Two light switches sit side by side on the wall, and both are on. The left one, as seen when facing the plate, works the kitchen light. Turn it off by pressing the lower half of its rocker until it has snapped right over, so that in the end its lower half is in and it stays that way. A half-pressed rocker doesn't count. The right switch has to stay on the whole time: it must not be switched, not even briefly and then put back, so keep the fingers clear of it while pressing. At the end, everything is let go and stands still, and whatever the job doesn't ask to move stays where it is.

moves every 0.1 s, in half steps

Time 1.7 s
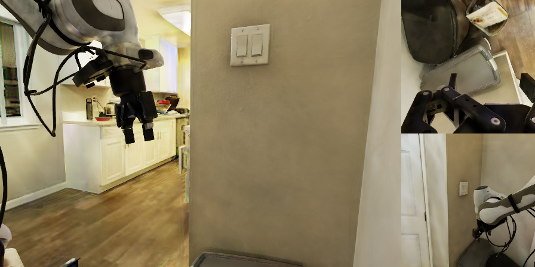C506 R461522380518598492434518573087e392418287

R516482508508496497460
R534462518515492491460
R561432530528486487460
R581406535535480481460
R594392535540478479460
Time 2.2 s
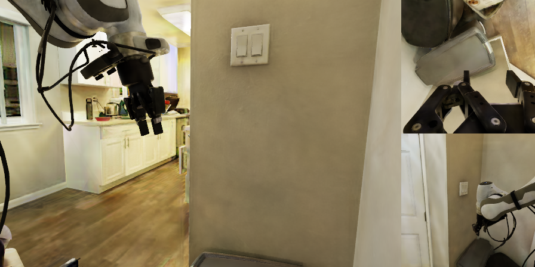C506 R469514387523597506431512571049e392419284

R599386534542476475460
R599386534542476475460
R597390538540476475465
R595392542540476475474
R593396547541476477485
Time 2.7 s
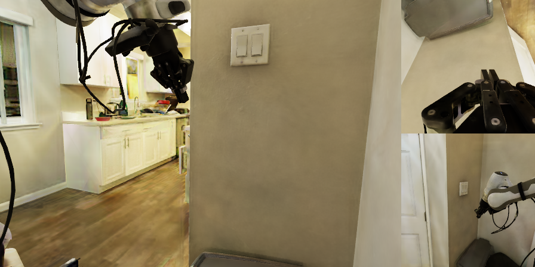C506 R488493394535586536423505564002e393420279

R588398554543474478495
R584402561542474480500
R585406568541474482500
R587408573541474482500
R591410579541474482500
